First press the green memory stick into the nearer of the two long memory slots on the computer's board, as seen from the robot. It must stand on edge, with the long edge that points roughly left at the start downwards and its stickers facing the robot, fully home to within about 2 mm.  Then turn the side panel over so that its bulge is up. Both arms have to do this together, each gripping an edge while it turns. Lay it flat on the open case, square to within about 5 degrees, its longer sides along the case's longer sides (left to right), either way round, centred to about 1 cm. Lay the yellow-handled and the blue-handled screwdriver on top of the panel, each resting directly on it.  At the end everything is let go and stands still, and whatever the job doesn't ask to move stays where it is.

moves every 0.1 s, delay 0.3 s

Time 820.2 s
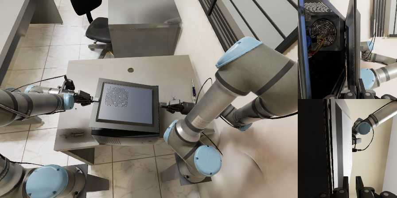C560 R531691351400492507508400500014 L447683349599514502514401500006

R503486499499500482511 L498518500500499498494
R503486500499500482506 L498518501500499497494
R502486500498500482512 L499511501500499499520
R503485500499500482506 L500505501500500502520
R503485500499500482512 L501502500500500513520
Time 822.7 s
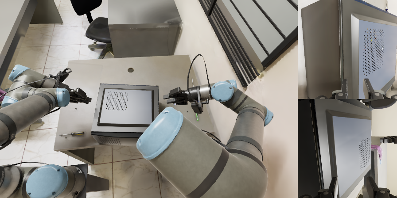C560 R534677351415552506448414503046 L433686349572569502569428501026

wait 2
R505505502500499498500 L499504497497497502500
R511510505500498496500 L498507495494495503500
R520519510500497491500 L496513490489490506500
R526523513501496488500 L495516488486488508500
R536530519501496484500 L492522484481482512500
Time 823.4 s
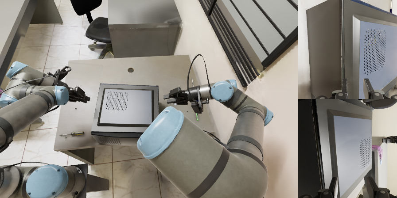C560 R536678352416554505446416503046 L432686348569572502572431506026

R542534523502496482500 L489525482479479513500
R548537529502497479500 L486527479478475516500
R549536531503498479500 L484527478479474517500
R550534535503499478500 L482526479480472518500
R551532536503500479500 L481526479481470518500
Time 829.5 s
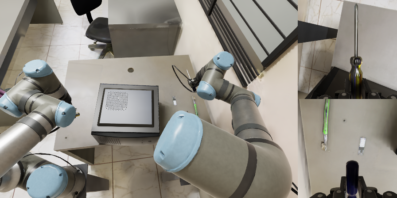C560 R572685378494596526402500478020 L423686329505599489458512590019

R434498464499496500490 L555497530500480500490
R434498464499497500490 L555497530500480500490
R434499463500497500490 L555497530500480500490
R434499463500496500490 L551497528500482500490
R435498464500496500490 L548497526500483500490
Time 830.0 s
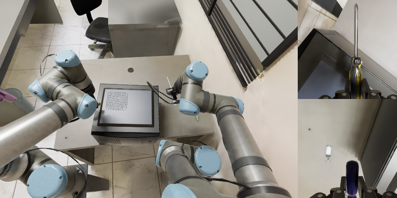C560 R542683361492597525404500472020 L448685343508599491433512573019

R440498468500496500490 L540501522500486500490
R446498472500497500490 L534505519500488500490
R458505479 L523511513500492500490
R468511483500498500490 L517514510500495500490
R482518490 L509517506500497500490
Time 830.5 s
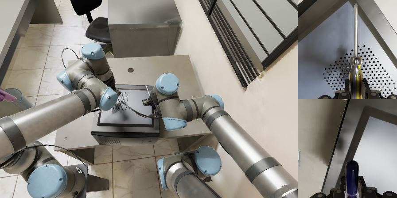C560 R514683345491596525406500466020 L468685354510599493416512554019

R488522493 L506519504
R495523497 L503519502
R497522498 L502518501
R500514499 L500511500
R501506499 L500505500
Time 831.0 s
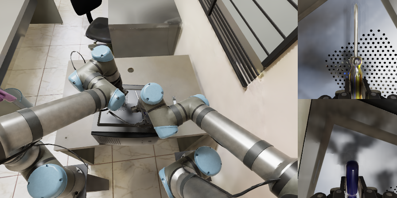C560 R504690340490596525406500465020 L473692357511599494414513549019

hold
hold
hold
hold
R500501500500500500518 L500501500500500500519
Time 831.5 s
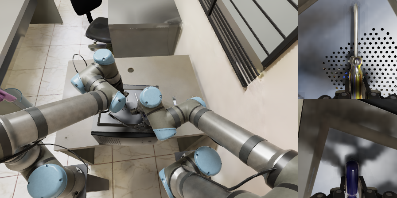C560 R504693340490596525406500465020 L474694357511599494414513549019

R500500500500500500518 L500500500500500500519
R500500500500500500518 L500500500500500500519
R500500500500500500511 L500500500500500500513
hold
hold
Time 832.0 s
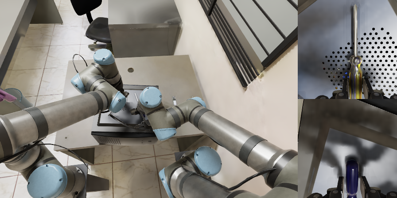C560 R504693340491597524406500465038 L474695357511599494414513549037

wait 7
R500492500 L500492500
R500483500 L500483500
R503470501 L496470500
R507465503 L492464501
R520461507 L478461501
R531462510 L467462502
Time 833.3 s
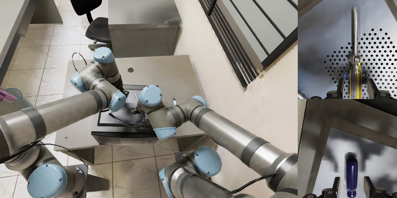C560 R504690340491597524406500465038 L473691357511599493414512549038

R544461514500500500508 L453461502501500500508
R550460516500500500508 L448460502501500500508
R548463515501500500510 L450463502500500500510
R542467513 L457468502
R529477509 L469477502
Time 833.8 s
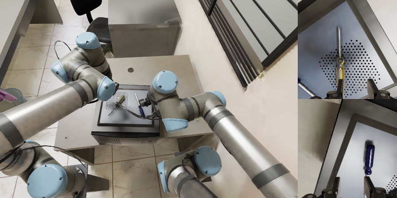C560 R520671345491597524406500465045 L457673358510599494414512549045

R522482507 L476482501
R511491503 L488490500
R505494502 L495495500
hold
hold
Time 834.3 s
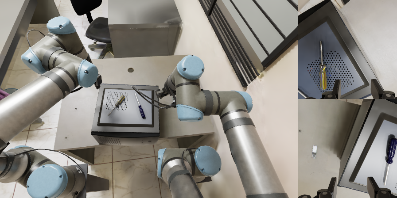C560 R533661349491596525406500465048 L443662358510599493414512549048

hold
hold
hold
hold
hold
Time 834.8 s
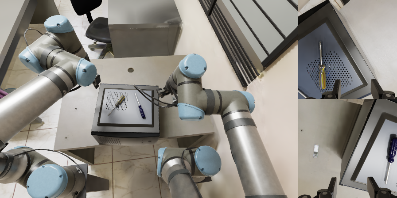C560 R533661349491596525406500465048 L443662358510599494414512549048

hold
hold
hold
hold
hold
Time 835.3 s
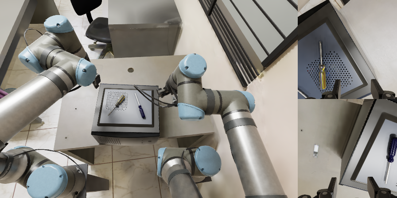C560 R533661349491596525406500465048 L443662358510599494414512549048

hold
hold
